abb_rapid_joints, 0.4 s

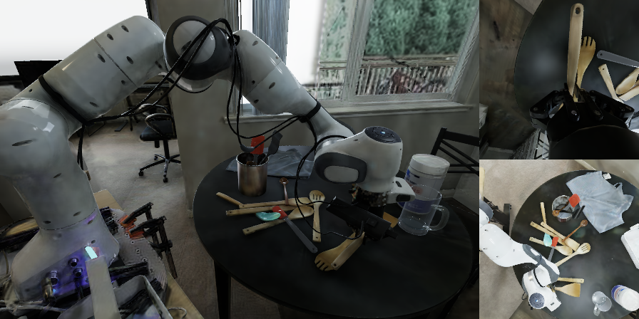R joints -15 58 -25 -85 44 142 -58, 609 -414 99, 18 0 -98, 5 100 1, 19. Camera 11 -570 621, 58 67 -45, 75 -66 -2
MoveAbsJ [-15.0,58.3,-24.5,-84.6,44.1,141.5,-58.1], vmax, fine, tool0;
g_MoveTo 18.7;

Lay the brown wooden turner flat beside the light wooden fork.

MoveAbsJ [-22.2,70.2,-24.6,-66.0,40.4,134.5,-55.7], vmax, fine, tool0;
g_MoveTo 0.0;
